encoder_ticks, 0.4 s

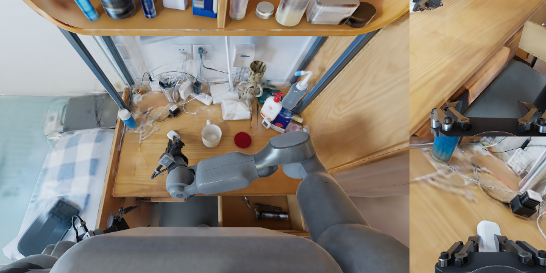R joints -13 80 -80 90 70 -23 67, 435 144 21, 74 26 -62, 61 -65 46, 26. L joints 129 -67 -51 -120 9 0 42, 103 234 26, 41 -49 -77, -76 -64 0, 89. Camera 113 -7 834, 38 0 -93, 1 -100 0
1902,2955,1133,3074,2845,1790,2809,26,3520,1284,1470,679,2153,2054,2530,89

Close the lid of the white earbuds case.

1903,2952,1131,3075,2842,1791,2803,24,3520,1284,1470,679,2153,2054,2530,89
